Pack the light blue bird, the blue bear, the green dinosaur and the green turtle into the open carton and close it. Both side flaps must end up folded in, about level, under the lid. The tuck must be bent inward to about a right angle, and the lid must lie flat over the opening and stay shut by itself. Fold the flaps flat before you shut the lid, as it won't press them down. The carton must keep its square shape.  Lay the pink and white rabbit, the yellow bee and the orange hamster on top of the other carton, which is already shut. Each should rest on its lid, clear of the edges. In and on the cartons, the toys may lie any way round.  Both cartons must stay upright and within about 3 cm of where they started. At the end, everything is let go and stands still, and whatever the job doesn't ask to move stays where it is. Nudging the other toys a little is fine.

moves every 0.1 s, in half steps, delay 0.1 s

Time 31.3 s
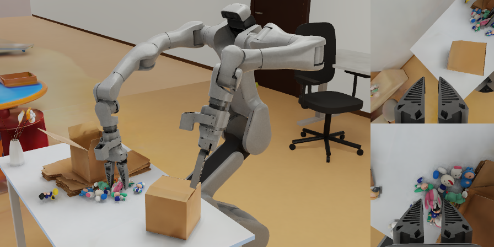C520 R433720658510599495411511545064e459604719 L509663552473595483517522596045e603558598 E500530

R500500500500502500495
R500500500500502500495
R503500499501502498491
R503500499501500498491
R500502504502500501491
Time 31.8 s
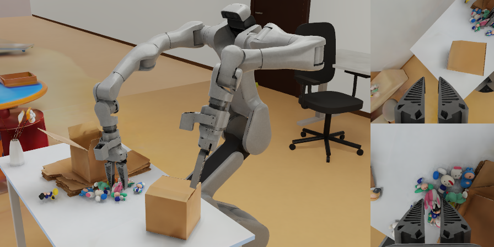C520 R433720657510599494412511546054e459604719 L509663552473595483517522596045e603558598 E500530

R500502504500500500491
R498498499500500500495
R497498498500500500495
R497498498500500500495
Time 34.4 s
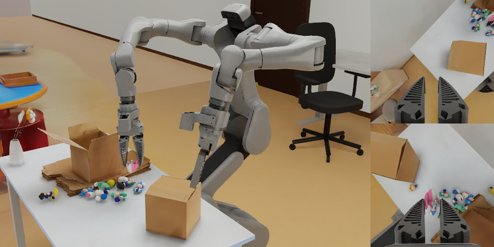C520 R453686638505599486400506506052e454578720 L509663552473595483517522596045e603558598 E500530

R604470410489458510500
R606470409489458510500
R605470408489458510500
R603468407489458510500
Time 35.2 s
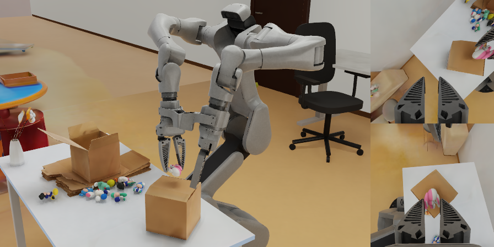C520 R492674602505596473413491452052e475573699 L509663552473595483517522596045e603558598 E500530

R522546481498490503500e518556488
R513560501
R500542507
R500518504
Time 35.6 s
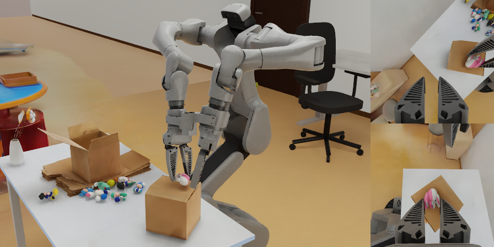C520 R497681598505596472416489447052e480580696 L509663552473595483517522596045e603558598 E500530

R499506502
R497506501
R496506502
R496504502
R496504502
R497504501
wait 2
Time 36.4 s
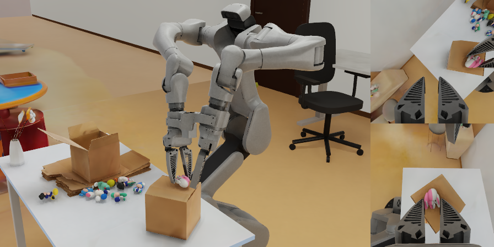C520 R497682598505596472416489446052e480581696 L509663552473595483517522596045e603558598 E500530

hold
R500500500500500500514
R500500500500500500513
R500500500500500500509
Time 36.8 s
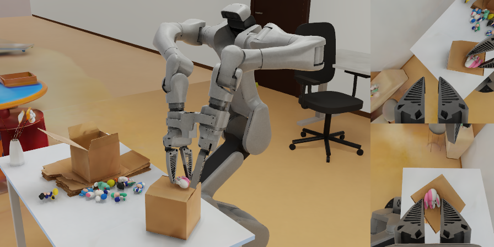C520 R497682598505596472416489446060e480581696 L509663552473595483517522596045e603558598 E500530

hold
hold
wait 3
R496472514500502500500
R490442527
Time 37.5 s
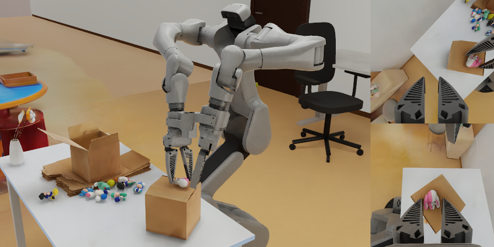C520 R497682598505596472416489446064e479581696 L509663552473595483517522596045e603558598 E500530

R459466559506516499500
R433506585511528498500
R426538600516534498500
R432550599514534497500
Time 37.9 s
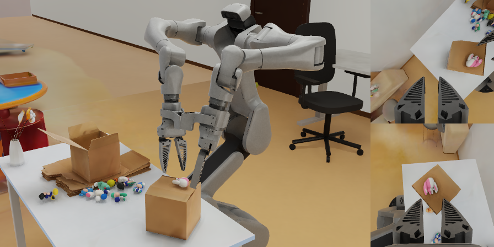C520 R489678611502597476410491457064e470578702 L509663552473595483517522596045e603558598 E500530

R433556600515532495500
R432556599515534495500
R430558600514534497500
R433558600512534496500
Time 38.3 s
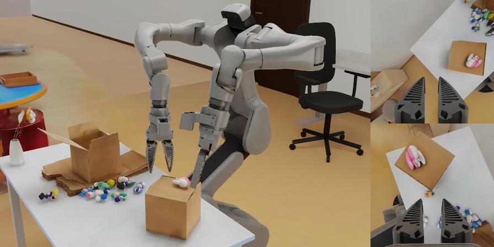C520 R476689630499599485402496479064e460584712 L509663552473595483517522596045e603558598 E500530

R434556595512534496500
R433556592512534496500e466510552
R435554589512532496500e471508548
R433546581511532498500
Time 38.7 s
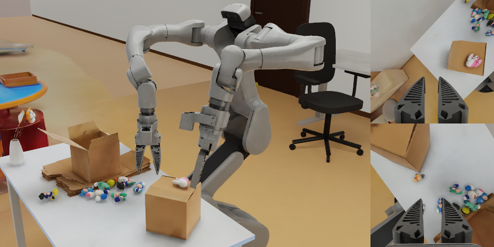C520 R463701651499600495400499502064e453588723 L509663552473595483517522596045e603558598 E500530

R449534560508524498500
R466528545507518497500
R484514521502510497500
R493504507
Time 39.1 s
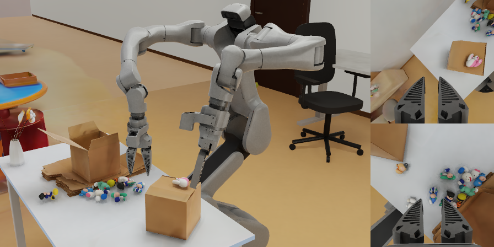C520 R454707662500600501401500516064e450590729 L509663552473595483517522596045e603558598 E500530

hold
hold
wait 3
R500522500499500502495
R500544504499500502495
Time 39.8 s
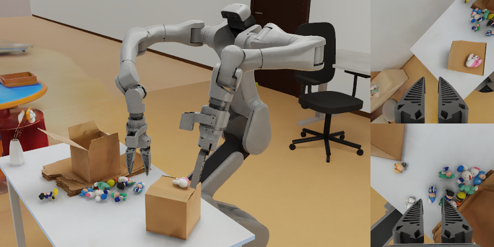C520 R453708662500600500402500517063e449591729 L509663552473595483517522596045e603558598 E500530

R501552510500500500491
R502548508501500498491
R500544504501500498492
R502542504
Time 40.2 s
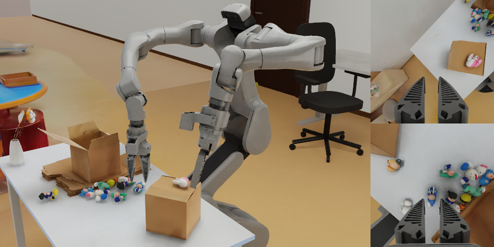C520 R453716663500600500401500517050e450596730 L509663552473595483517522596045e603558598 E500530

R503538502
R502534501
R501520503
R501510503
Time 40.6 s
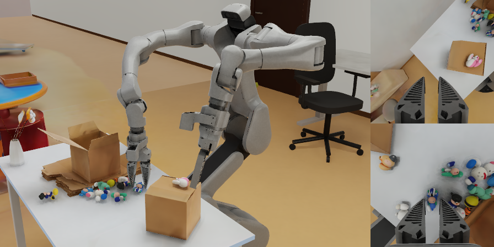C520 R453723663500600500401500517048e452600729 L509663552473595483517522596045e603558598 E500530

R499504502
hold
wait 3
R500500500500500500462
R500500500500500500462
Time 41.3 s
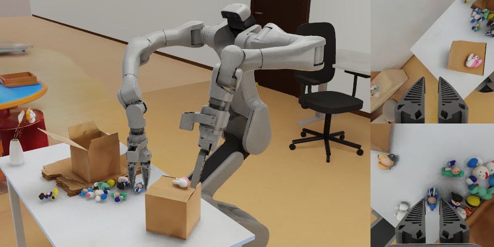C520 R454723664500600500401500517039e452600729 L509663552473595483517522596045e603558598 E500530

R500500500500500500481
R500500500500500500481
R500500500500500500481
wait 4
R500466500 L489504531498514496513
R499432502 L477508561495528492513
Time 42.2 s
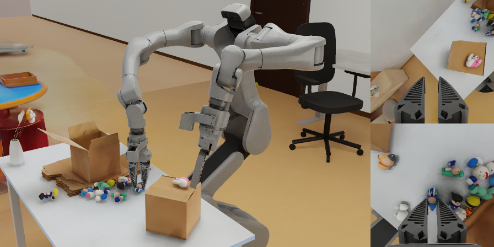C520 R454723664500600500401500517029e452599729 L509663553473595483519522596047e602558598 E500530

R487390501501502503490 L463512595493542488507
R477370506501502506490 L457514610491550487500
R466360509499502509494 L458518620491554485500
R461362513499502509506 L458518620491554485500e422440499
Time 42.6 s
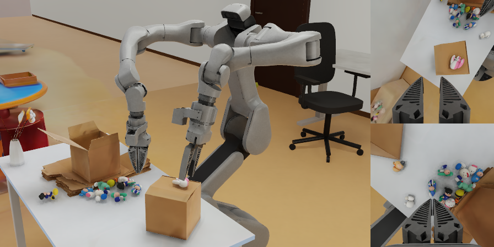C520 R452703666499600501402498518005e448588732 L502665572475596486546524585056e597553597 E500530

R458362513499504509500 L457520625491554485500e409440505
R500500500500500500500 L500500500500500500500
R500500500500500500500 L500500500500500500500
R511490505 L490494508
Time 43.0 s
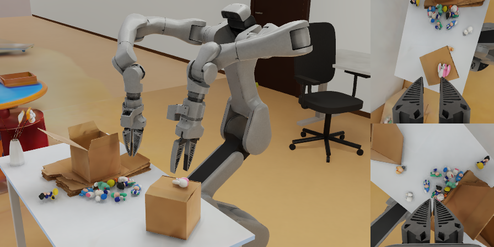C520 R448689667495600501402495520008e446577735 L497667585478597488563524574056e588546597 E500530

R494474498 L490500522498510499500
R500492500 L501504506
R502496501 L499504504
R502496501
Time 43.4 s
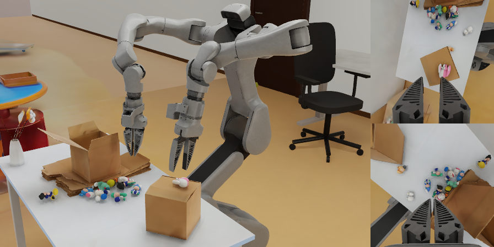C520 R448687667495600501402495520008e446576735 L496667586478597487566525571056e588546598 E500530

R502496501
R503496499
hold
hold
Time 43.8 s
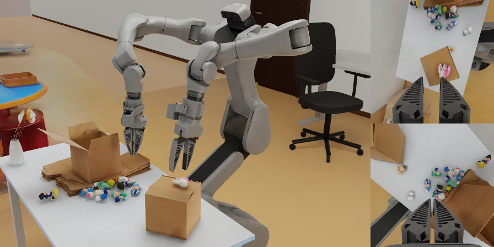C520 R448687667495600501402495520008e446576735 L496667586477597487566525571056e588546598 E500530

hold
hold
R502526489499496497539
R506552480499490497539
R514584475502486494522
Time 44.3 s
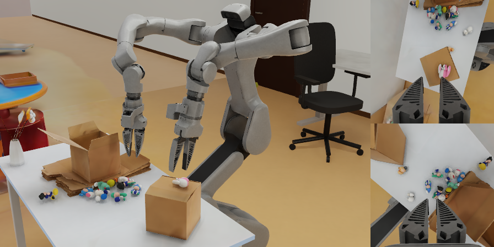C520 R448689665496600500402496518034e447578734 L496667587477597488566525571056e588546598 E500530

R520598470502484494500
R519584479502488494500e522546462
R519562486502492494500e517522470
R504530486
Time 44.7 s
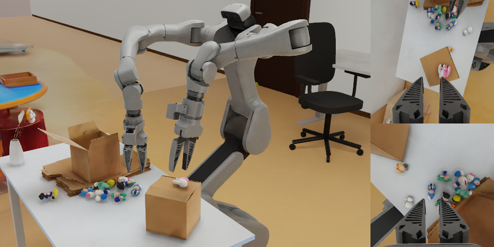C520 R451704660500600501400500509046e450589727 L496667587477597488566524571056e588546598 E500530

R500512493
R498508499
R497506501
R497506501
R496506499
R497504501
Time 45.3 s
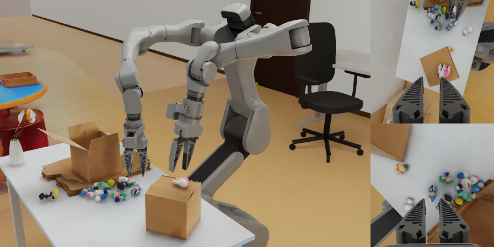C520 R451707659500600500400500508046e451589725 L496667587477597488566524571056e588546598 E500530

hold
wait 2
R497524501
R496546499
R500552500
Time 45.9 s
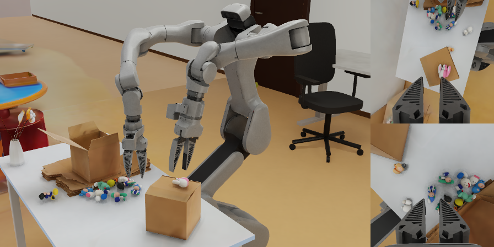C520 R450710659500600500400500508046e452591725 L496667587477597488566524571056e588546598 E500530

R503546499
R503542499
R501540498
R503534499e508510491
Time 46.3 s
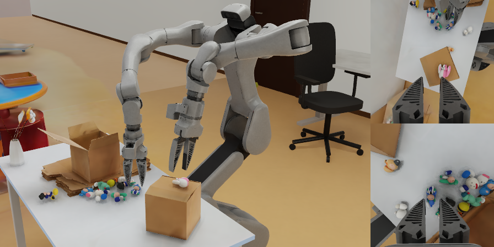C520 R450719659500600500400500508046e453597724 L496667587477597488566524571056e588546598 E500530

R503530499e507508493
R503512492
R501504496
hold
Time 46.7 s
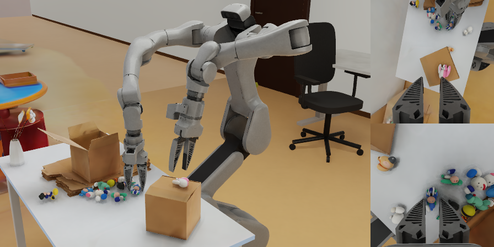C520 R450723659500600500400500508046e455599723 L496667587477597488566524571056e588546598 E500530

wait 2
R498500499500500500495
R498500499500500500495
R498500499500500500490
R500500500500500500490
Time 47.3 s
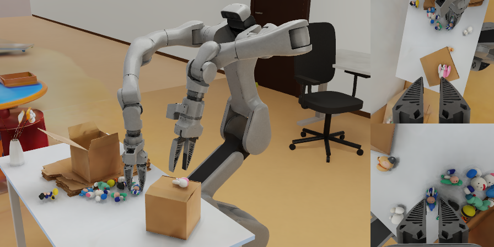C520 R450724659500600500400500508039e455599723 L496667587477597488566524571056e588546598 E500530

R500500500500500500490
R500500500500500500490
R500500500500500500490
R500500500500500500490
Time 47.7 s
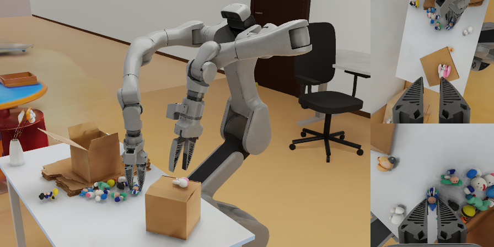C520 R450724659500600500400500508030e455599723 L496667587477597488566524571056e588546598 E500530

R500500500500500500495
R500500500500500500495
R500500500500500500495
R500500500500500500505
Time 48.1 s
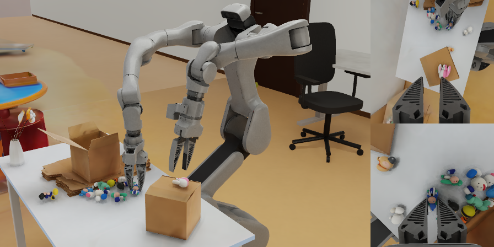C520 R450724659500600500400500508030e454598723 L496667587477597488566524571056e587545598 E500530

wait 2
R500466500 L489504531498512496500
R500430500 L479510562495526492500
R489388502499500502500 L470518597493540486500
R478370507499502504500 L464522615492548483500
R467362514500506507500 L465532620492554483500
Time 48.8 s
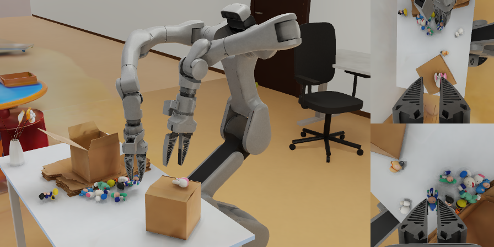C520 R450710660500600500400500508030e451589725 L490668601480597488580523556056e576541600 E500530

R461360515499506509500 L467538617492554483500
R459360516499506509500 L473552597490554482500
R460360517499506509500 L479568577490554482500e387518534
R453364524500506512500e503392528 L485590552490552482500e399538527
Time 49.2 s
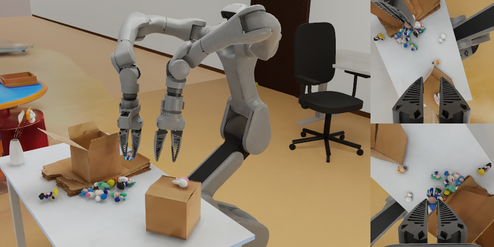C520 R444684664495600501401495512030e448572731 L483676622486598489596516521056e553538606 E500530

R445370533500506512500e508394532 L495608537492552483500
R427392546500508512500 L504622519492550483500
R412416562500508512500 L505624508491548485500
R399456578501508510500 L506598502493538488500
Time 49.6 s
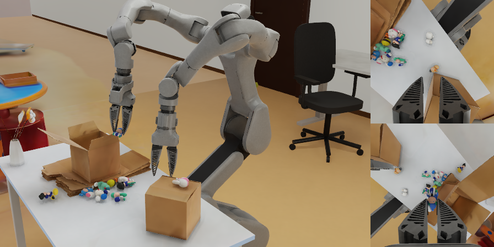C520 R434664670489599501402489517030e448557737 L481694628492599487599507489056e536546611 E500530

R399482582500508507500e490488567 L503572502497528491500
R406524575500508507500e489500557 L498536499498514496500
R408546562498508511500 L499514497
R432582539499508509500 L499502494
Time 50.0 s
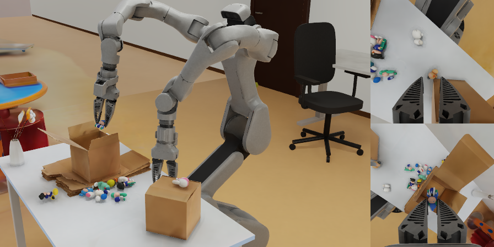C520 R411662688480598503405480522030e446556750 L482709629495599485595500470056e527554615 E500530

R453614524500508507500 L497500493
R465624510500506504500 L497500493
R471624508500506504500 L497500493
R477612506e495562482 L499500494
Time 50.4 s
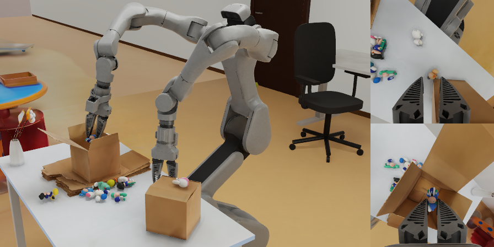C520 R401683692475597504407475527030e443567752 L482709629495599485595500469056e527554615 E500530

R480602506 L498500496
R480594501
R482596502
R485582505
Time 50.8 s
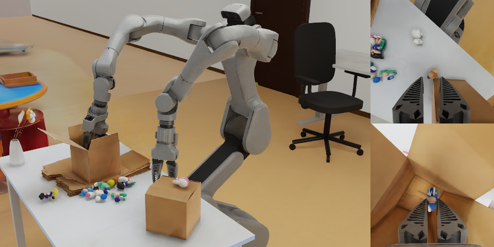C520 R395702693474596504408474528030e443578749 L482709628495599485595500469056e527554615 E500530

R491566503
R494536501
R500514500e501520498
Re501512503
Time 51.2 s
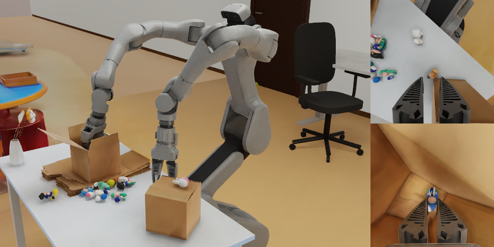C520 R393713694474597504407474528030e443586747 L482709628495599485595500469056e527554615 E500530

R501502506
R500500504
hold
hold
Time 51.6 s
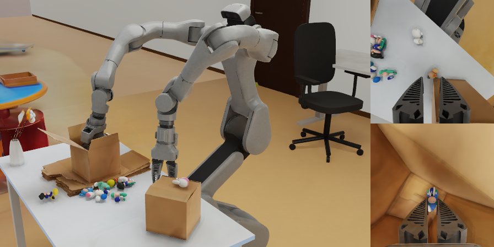C520 R393713694474597504407474528030e443587747 L482709628495599485595500469056e527554615 E500530

hold
hold
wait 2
R500500500500500500514 L504514498494510498500
R500500500500500500513 L505530496488520500500
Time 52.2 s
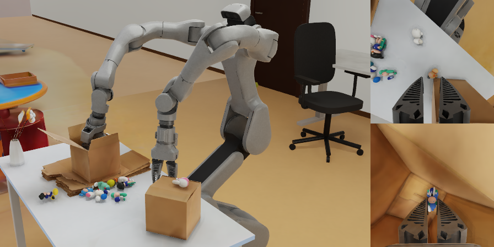C520 R393713694474597504407474528032e443587747 L482709628495599484595500468056e526555616 E500530

R500500500500500500509 L507540497487520499500
L508544498489518498500
L503544495494512498500
L502542494
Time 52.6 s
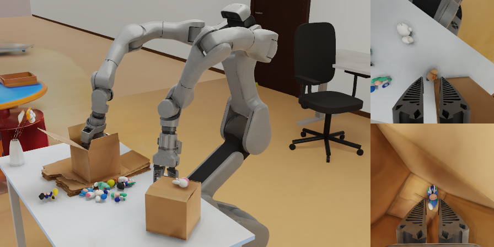C520 R393713694474597504407474528042e443587747 L482717626493597477590496457056e521559620 E500530

L502538494
L502536497
L502522501
L505510503
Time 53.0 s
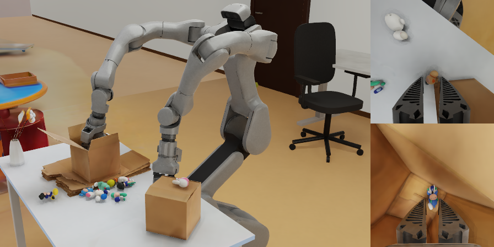C520 R393713694474597504407474528042e443587747 L482723624492597476590496456056e519565621 E500530

L504504505
L502502504
L502502504
hold
L502500501500502500495
L502500501500502500495
L502500501500500500490
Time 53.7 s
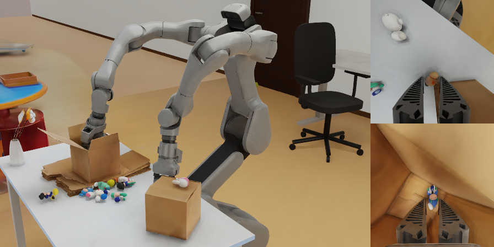C520 R393713694474597504407474528042e443587747 L482724625493597476589496455053e519565621 E500530

L500500500500500500490
L500500500500500500490
L500500500500500500490
L500500500500500500490
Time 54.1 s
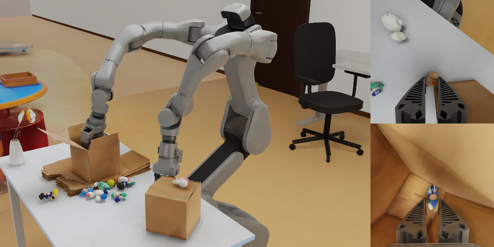C520 R393713694474597504407474528042e443587747 L482724625493597476589496455040e519565621 E500530

L500500500500500500490
L500500500500500500495
L500500500500500500495
L500500500500500500495
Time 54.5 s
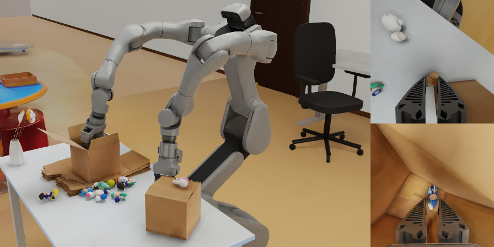C520 R393713694474597504407474528042e443587747 L482724625493597476589496455039e519565621 E500530

L500500500500500500505
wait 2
L501462506
L503424509500498500500
L500392507501476503500
L500380504500456504500
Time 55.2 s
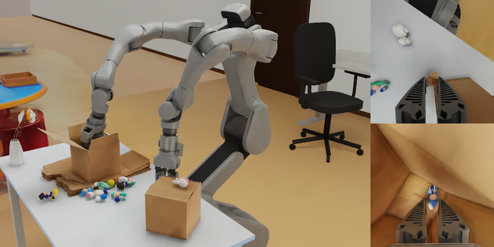C520 R393713694474597504407474528042e443587747 L483715627493597477590496457039e521559620 E500530

R510468499 L501392503501444506500
R518434498 L503408499501442506500
R525394490 L506416499501440503500
R528372490 L508416503501440503500
